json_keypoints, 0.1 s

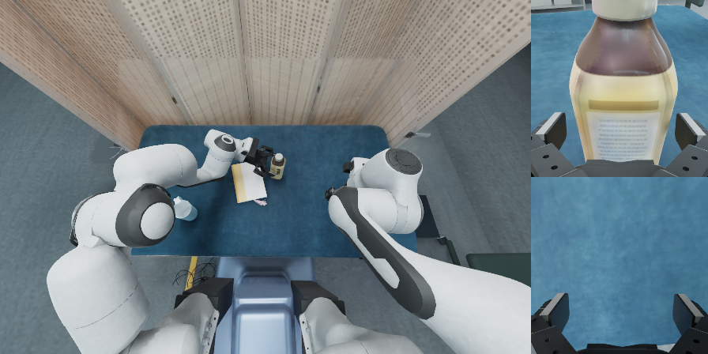R 419 -292 216, 0 0 -100, -12 -99 0, 80. L 609 -55 100, -19 -89 -41, -98 20 0, 85. Camera 239 -21 870, 38 2 -93, 4 -100 0
{"right": {"points": [418.1, -292.1, 336.0, 424.6, -242.8, 215.9, 412.8, -341.8, 216.1]}, "left": {"points": [631.3, 52.7, 148.6, 557.6, -44.0, 99.9, 660.3, -65.1, 99.5]}}

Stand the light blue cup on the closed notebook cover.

{"right": {"points": [418.1, -292.1, 336.0, 424.5, -242.8, 215.9, 412.7, -341.8, 216.1]}, "left": {"points": [630.7, 58.4, 156.8, 557.1, -38.2, 107.9, 659.9, -59.3, 107.3]}}
